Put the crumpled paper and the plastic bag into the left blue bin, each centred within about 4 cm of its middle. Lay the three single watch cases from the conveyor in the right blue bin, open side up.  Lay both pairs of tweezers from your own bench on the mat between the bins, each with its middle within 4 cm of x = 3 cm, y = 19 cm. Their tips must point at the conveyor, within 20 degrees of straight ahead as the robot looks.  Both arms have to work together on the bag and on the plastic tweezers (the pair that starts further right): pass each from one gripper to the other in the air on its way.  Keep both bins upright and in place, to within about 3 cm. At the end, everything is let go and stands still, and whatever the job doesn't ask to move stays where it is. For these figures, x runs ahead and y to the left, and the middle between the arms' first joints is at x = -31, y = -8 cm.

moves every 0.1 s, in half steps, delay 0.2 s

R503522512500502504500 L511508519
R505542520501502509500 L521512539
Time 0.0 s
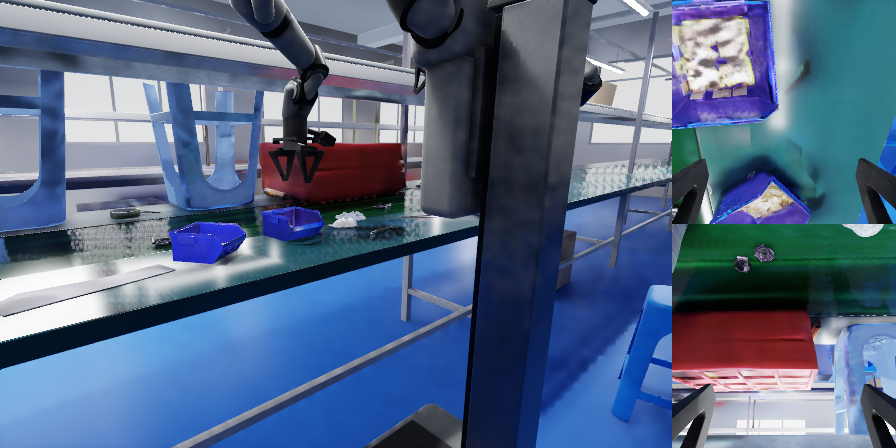C512 R569465540462580546422499438089e655466497 L481522472500600496566497425089e473434401

R512576535499504514500 L542526570502514499492
R514594546498506520500 L550534587502524499492
R516604553499510522500 L562538598502538499494e492536603
R512600554500510523500e459612448 L563534604504548500500e502528604
R501598556495516519500e456592466 L562530610505552501500
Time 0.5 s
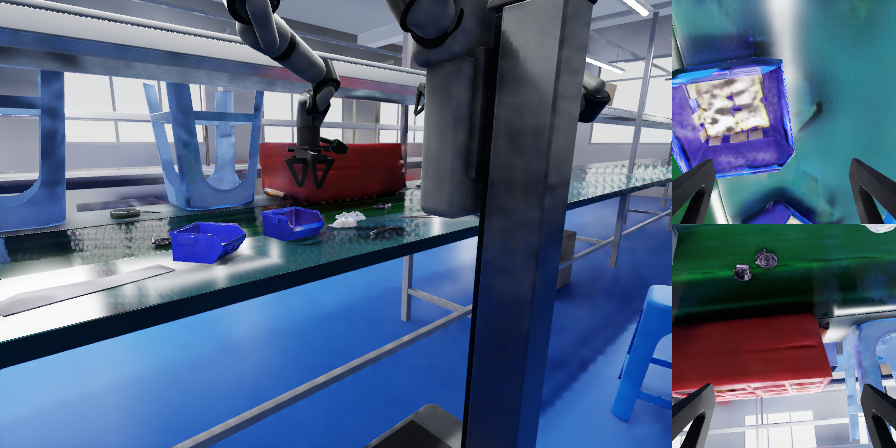C512 R573489552455575548419488443089e653480488 L493530489500600496550497414080e471443417

R490592560491522517500 L559530609505552501500
R473590563485526507500 L563540600503542501500
R463594562477532500500 L561544596503530501500
R453584566471538487492 L552546578502518499500
R446576565467540480492 L544548557501510497500
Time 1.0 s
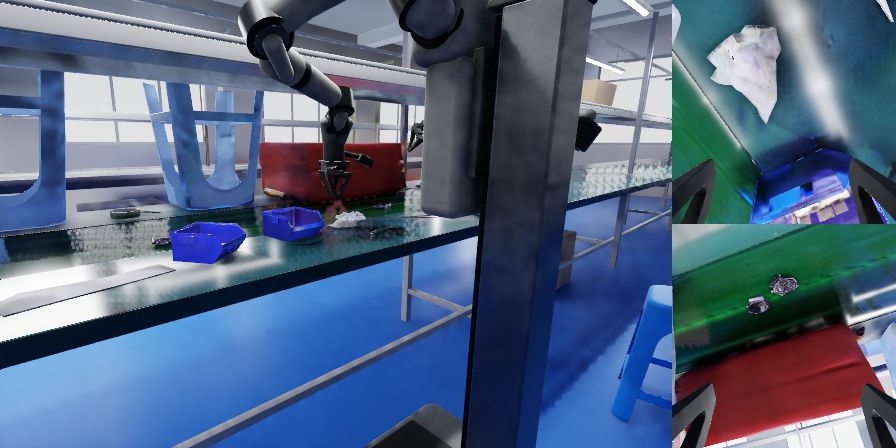C512 R569514565458578546411474464089e647490489 L505539512498600500519500402080e474451437

R438560563466540479492 L521542531
R439550565468540477500 L505536516
R438542568468540477493 L497518507
R435538574469542479495 L496506505
R432528565477536486495 L497498507
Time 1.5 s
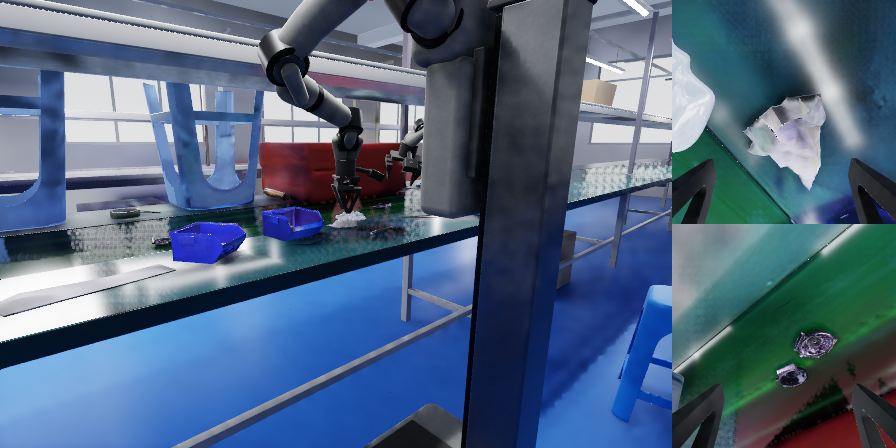C512 R556539579494598521401491511074e633482515 L511548518500600499515499401080e479459446

R435528547480528491500 L497498507
R459530520489512497500e433494524 L497498507
R479528508e472486515 L497498507
R492510507 L497498507
R502498511 L498500504
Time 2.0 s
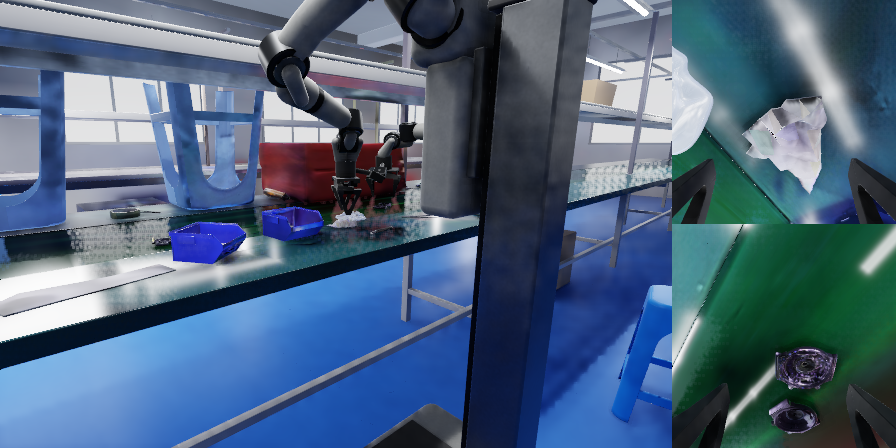C512 R546549585502600509403499526071e614482525 L512548518500600499515499401080e479460446

R497490507
R496490505
R498494504
R499496503
hold
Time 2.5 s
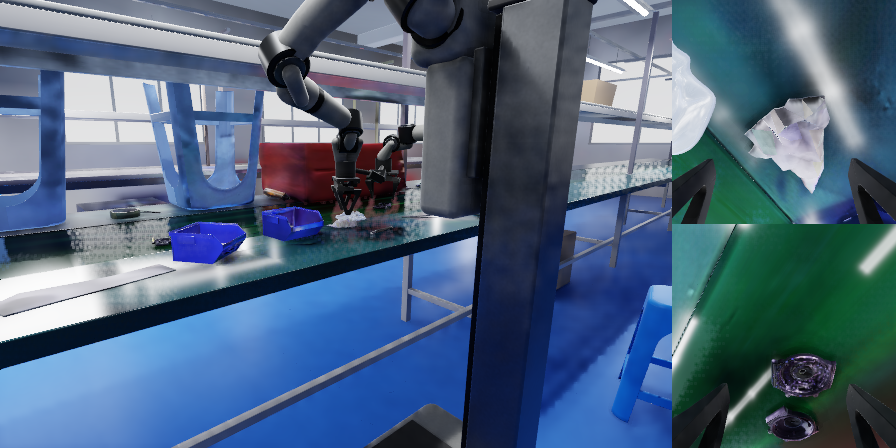C512 R546548586502600510404499527071e614482525 L511548519500600500515500401080e479460446

hold
hold
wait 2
R494508509 L496506498
R488516519 L492516495
R486514515497500499500 L491518494
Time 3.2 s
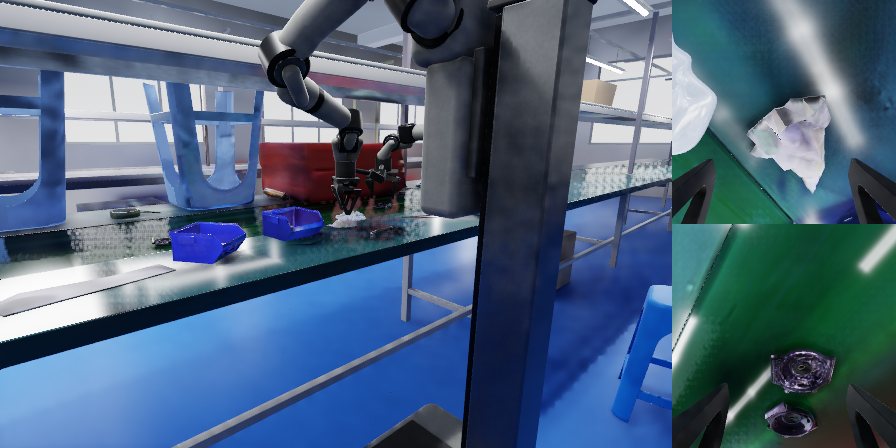C512 R547549588503599510404500528071e612481526 L511549519500600500514500401080e479460446

R479512508 L495522491
R482516509 L496524493
R486520508e478492506 L497526490
R488518503e483492506 L502522492
R491512505 L502520496
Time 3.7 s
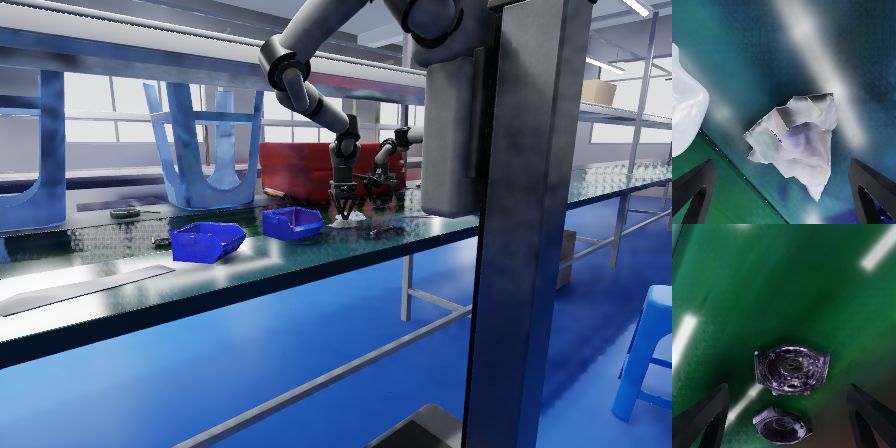C512 R545554591503600509404501528071e606481527 L509553518499600500515500401080e480462446

R493514504 L502522496
R495518499 L504522495497502499500
R493518497 L505520497
R493516497 L505518497
R493516497 L504518495
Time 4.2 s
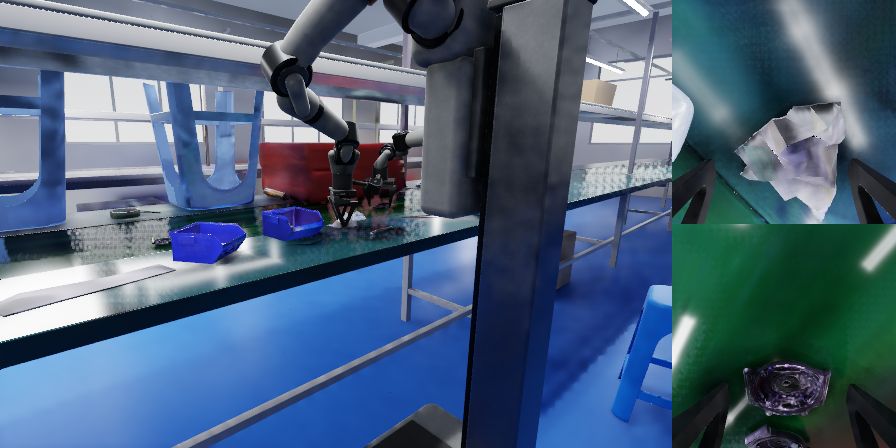C512 R544558592503600509404500528071e604481527 L509558519499600500514500401080e480464446

R495510499 L503516493
R495506499 L503512493
R495504496 L505510492
R495504496 L505508492
R495504496 L503506493
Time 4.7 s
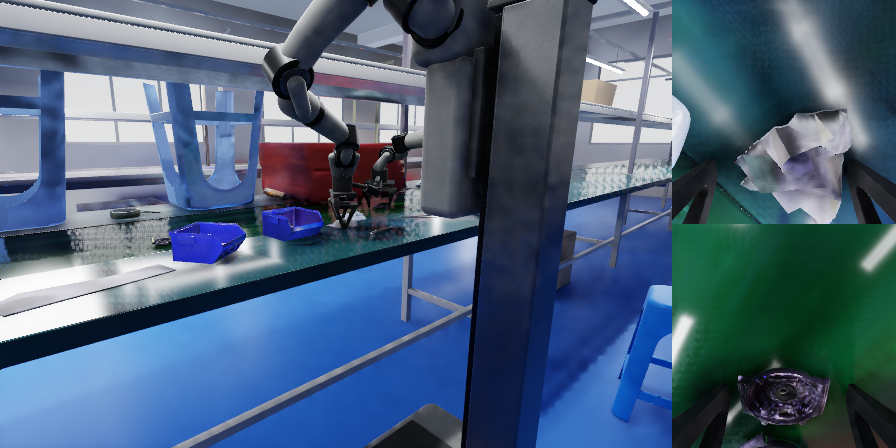C512 R544558592503599510404500527071e603481527 L509558519499600500514500401078e481465447

R495504496 L505504492
R495504496500502500495 L505504492500500500495
R495504496500500500495 L505502492500500500495
R497506495500500500494 L505502492499500498494
R497504495498500501494 L505502492499502498494
R497504495498500501495 L506502494499502498494
R497504495498500501494 L506502494500500500494
R497504495498500501494 L504502495500500500494
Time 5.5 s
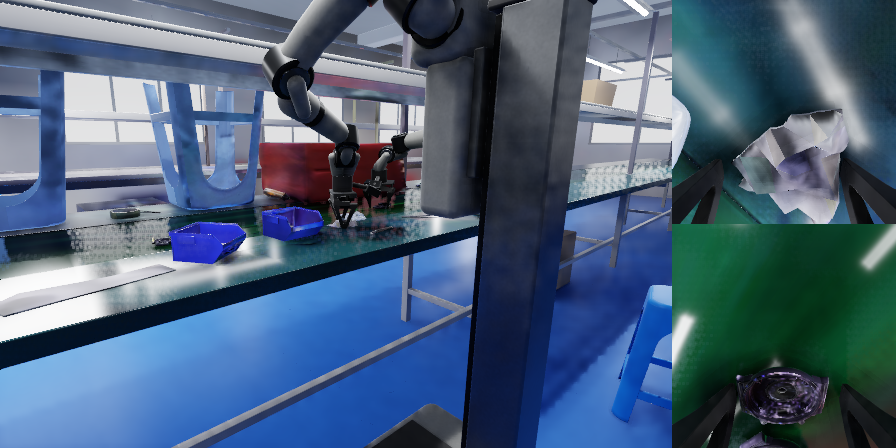C512 R544558592503599510404500528061e602481527 L509558519499600500514500401069e481465447

R497504495498500501494 L504502495499500498494
R498504497500500500494 L504502495499502498494
R498502497500500500495 L504502495499500498494
R498504497500500500494 L502502496500500500494
R499504498500500500494 L502502496500500500495
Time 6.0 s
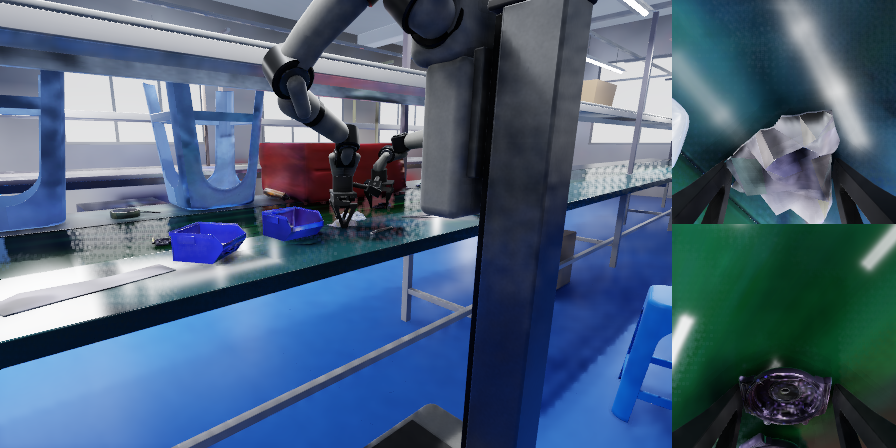C512 R544558592503599510404500528052e602481527 L509558519499600500514500401059e481465446

R501500497500500500494 L502502496500500500494
R501500497500500500494 L502502496499500498495
R502500496500500500495 L502502496500500500495
R503500498500500500495 L502502496500500500507
R504500500499500498507 L503502498
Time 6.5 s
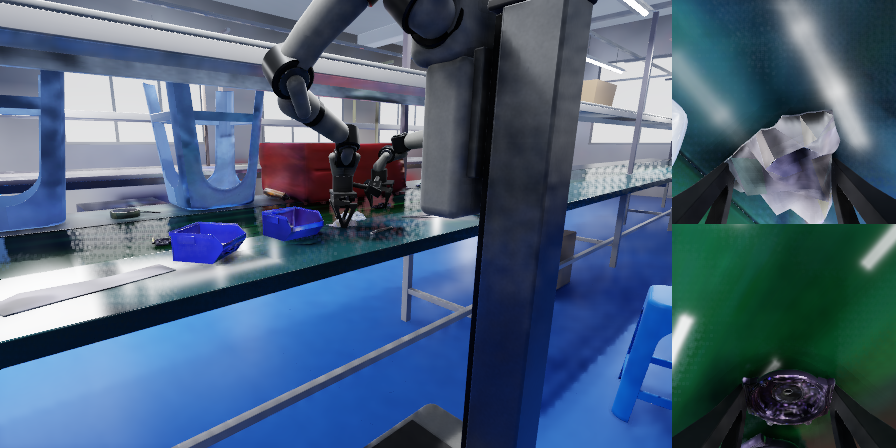C512 R544558592503599510404500528049e603481527 L509558518499600500514500401057e481465446

R505502501 L503502498
L503502498
L503502498
R500500500 L500500500
hold
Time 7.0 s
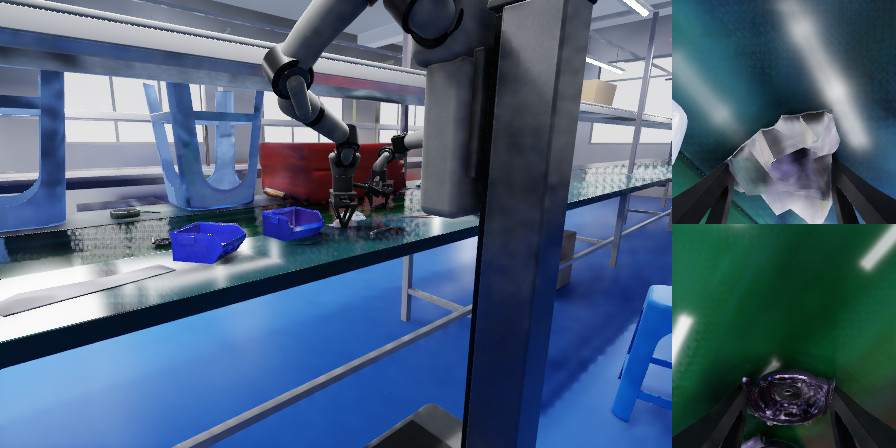C512 R543558592503599510404500528049e603482527 L509558518499600500514500401057e481465446

R502498499
R502496499
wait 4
R504498500
hold
R504498502
R505498504
R505498504
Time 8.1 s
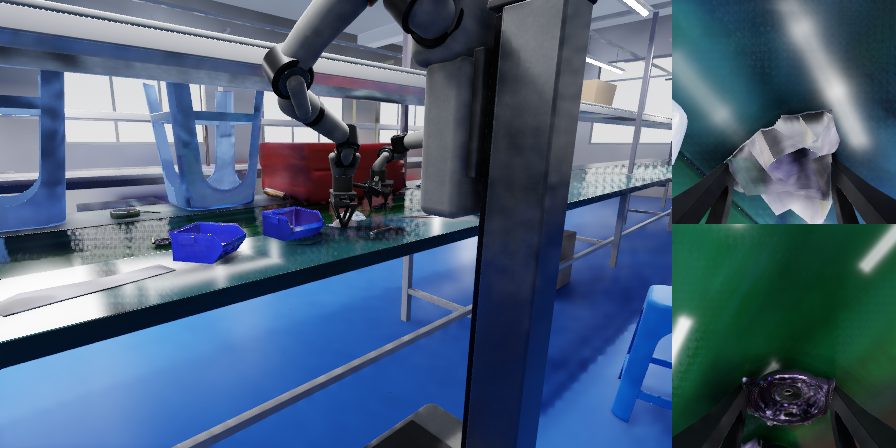C512 R543558591503600510404500527049e603482527 L509558518499600500514500401057e481465446

R504498502
hold
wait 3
R498476501 L500474500
R500452500 L500450500
R483434475 L489414490
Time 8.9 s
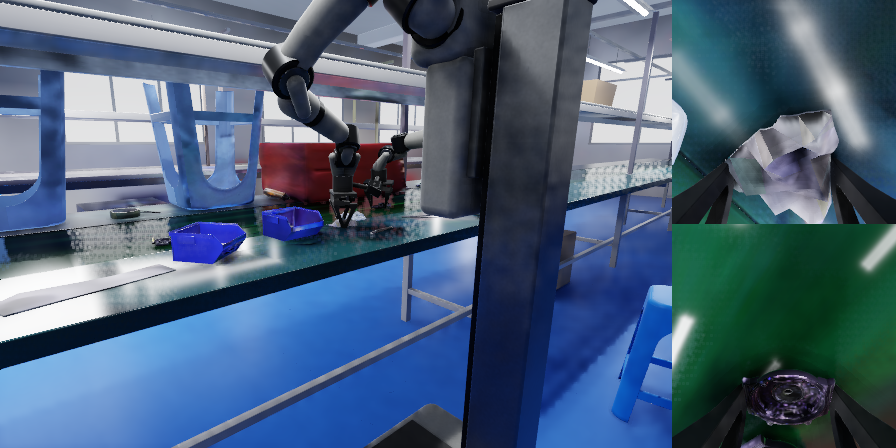C512 R543557591503600509404501527049e604481527 L509558518499600500514500401057e480463445

R469432449 L479394480
R445454414499488503500 L446406453
R441480395498478501500 L423428430
R440492389499468498500e504494500 L405466405497502502500
R433490393499462498500e491486505 L405488396498508501500
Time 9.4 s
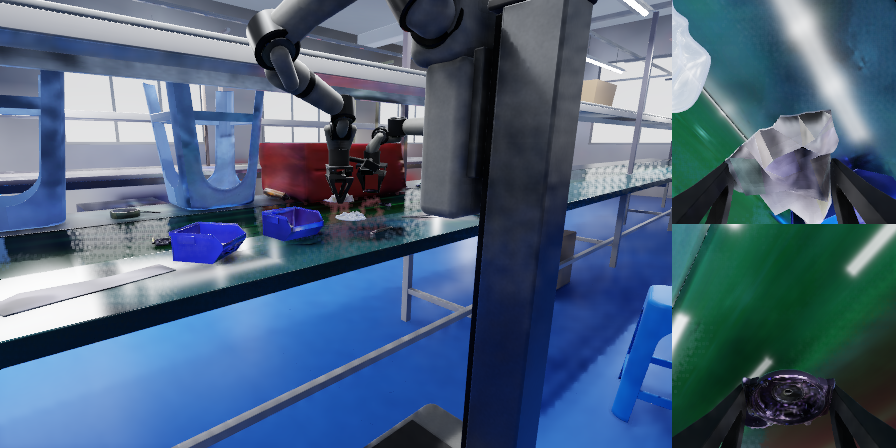C512 R531543573501599510402499517049e609480526 L500537508499600501512501401057e474448432

R429482403501460502500 L406498395498514501500
R422470409503458505500 L405496396498516501500
R418476395502454503500 L403492402499516503500
R419482393501456502500e450490507 L401494399499516503500
R419478397504458502500e442484509 L397498396499514503500
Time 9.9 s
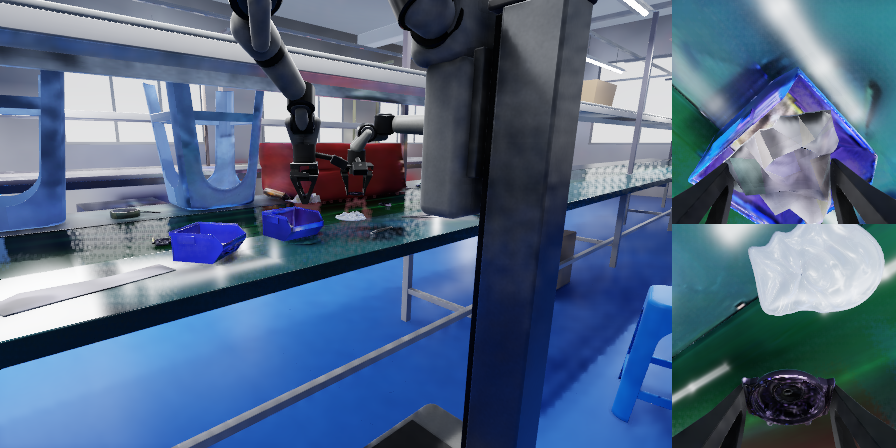C512 R516541549498600509401500485049e605480526 L481536486501600501498501400057e472436412

R416472404505458504500 L393498392498512504500
R416476404503456505500 L395498393498514504500
R418484395501456502500 L398496398499514503500
R419488393501456502500e413486492 L397494399499508503500
R415488395502456503500e407476489 L401496399497506502500
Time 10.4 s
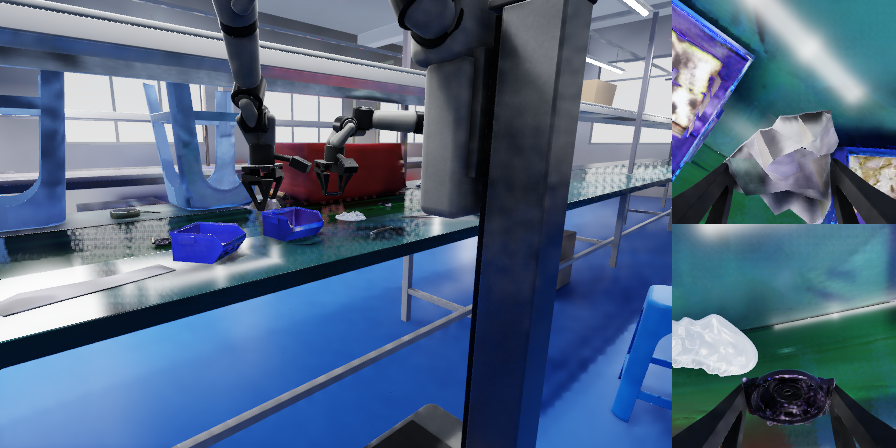C512 R497537519495600507416500446049e588479525 L456536459501600501481501402057e476428397

R413484396501468506500 L417508410
R412484394501478506500 L432514427
R427498402500488504500 L463526459
R441508421e432488469 L484534482
R467522457e458480485 L498522497
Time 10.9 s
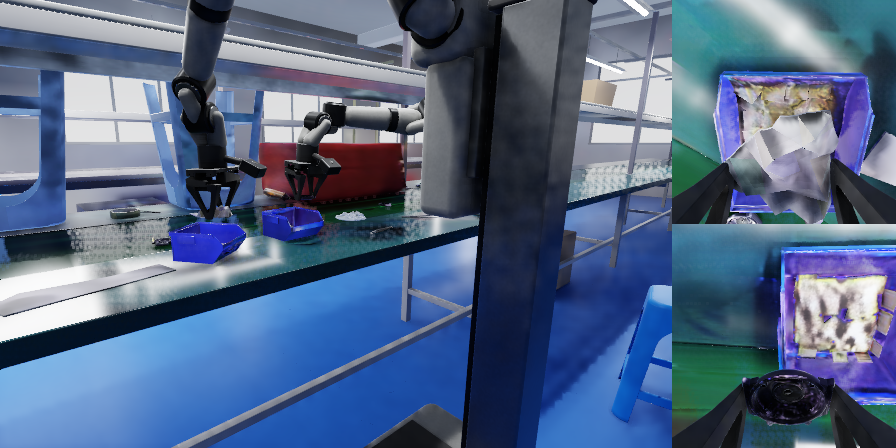C512 R479537494492599507429499429049e570478520 L440539442500600500480500402057e476428394

R482528485 L498508504
R488512503 L492498502
R493504500 L492496502
R491496494 L492496502
R491496494 L492496502
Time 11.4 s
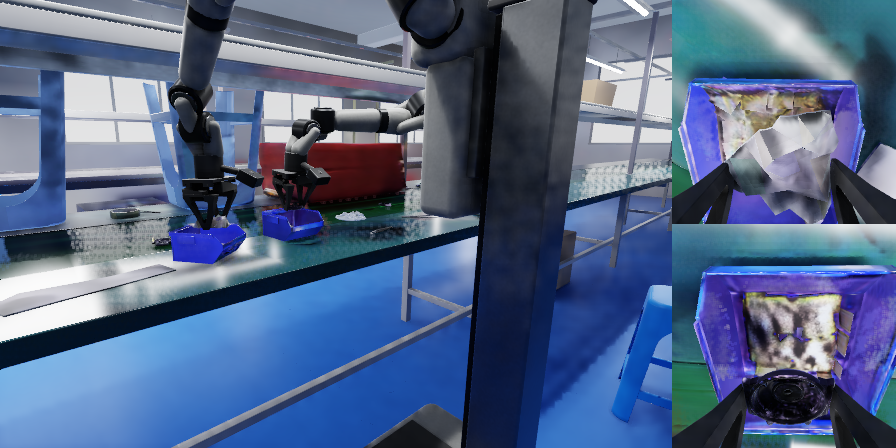C512 R477541491493599508429500430049e564477517 L441542441501600499480499402057e476430395

R491498494 L492498502
R495498496 L494498501
hold
hold
hold
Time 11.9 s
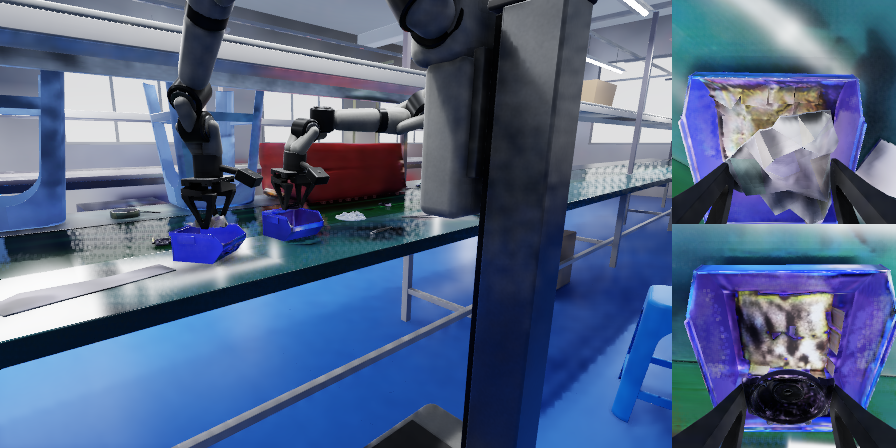C512 R476541490492599507429499429049e563478516 L440541442500600500480500402057e475431396

hold
R496526498 L499520505
R493552492 L498540508
R499566491 L504548507
R502562492 L512548500
R500542496 L506534499
R501528495 L502524499
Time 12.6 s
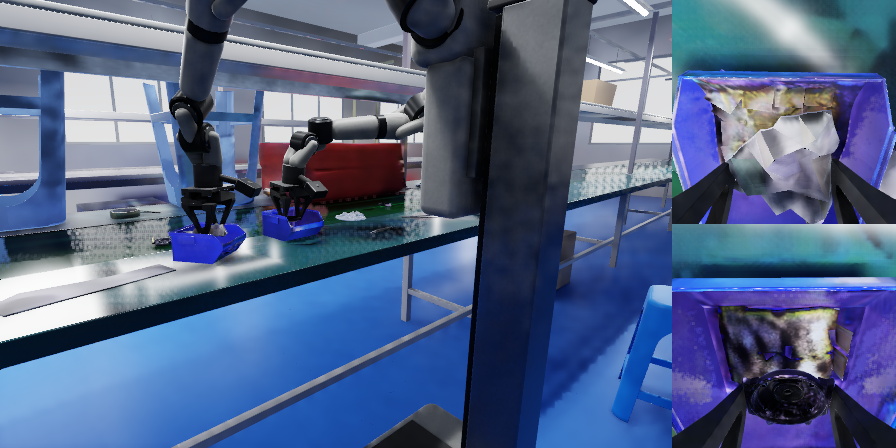C512 R475552490491599508429499430049e562479514 L439549443499600499480499402057e474434398

R500512493499500498514 L502514499502498499514
R500504496499500498511e493494500 L502508499502498499509
R501500497499500498507 L503504498
L502502496
L502502496
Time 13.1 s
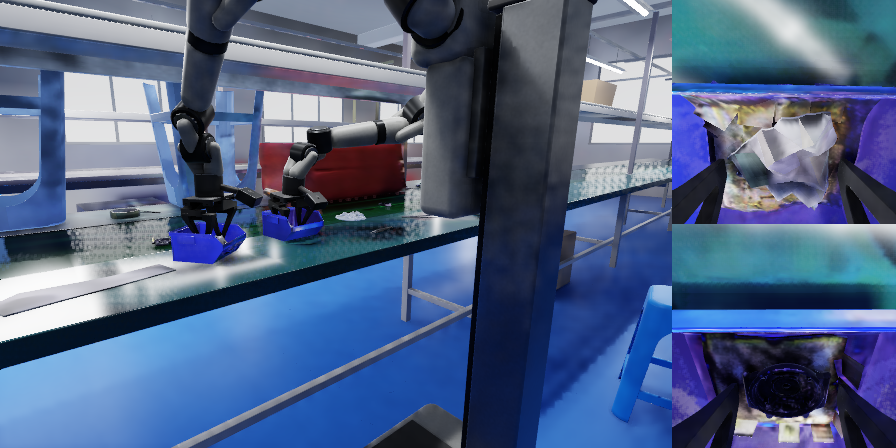C512 R475556489492599508429500429060e561481512 L439551443499600500480500402067e473436399

L503502498
L502502496
hold
hold
hold
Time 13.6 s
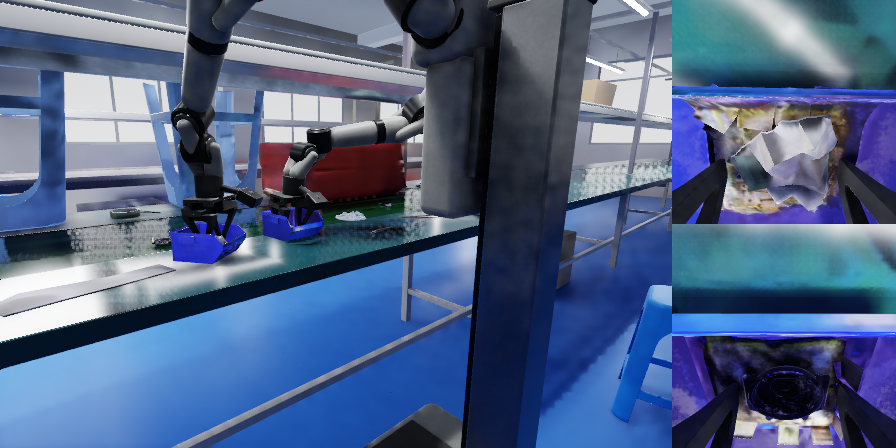C512 R475555489492599507429500429060e561480513 L440552443500600500480500402066e474435398

hold
R500476500 L500476500
R501450502 L500450500
R499426505 L505424504
R503424512 L511412510
R524438539 L555440532500502500492
R541450564 L591468554500500500492
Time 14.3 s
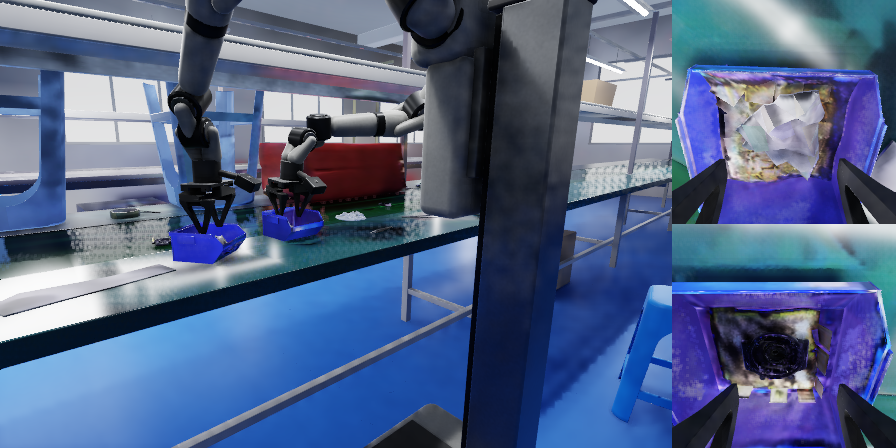C512 R474540488491599506429497429060e565475517 L440538444499600500481500402064e476430395

R566480605505506497506e566452558 L623492573501494497485
R579500623506508499506e576452557 L622496574501488497488
R581508631509516499500 L617494574502480499493
R580508625510524501500 L622494578502478499500
R577508619509528504500 L627496575501478497500
